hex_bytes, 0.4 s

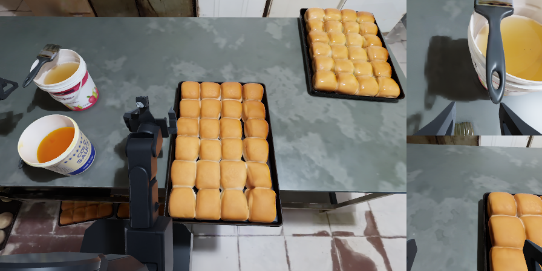R -156 550 369, 1 36 93, 100 -2 -1, 99. L -646 534 466, 14 66 74, 98 -1 -17, 39. Camera 754, -1 89 46, 100 1 0

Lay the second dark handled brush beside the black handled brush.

80080080080080080002B9E188D98880273A808997
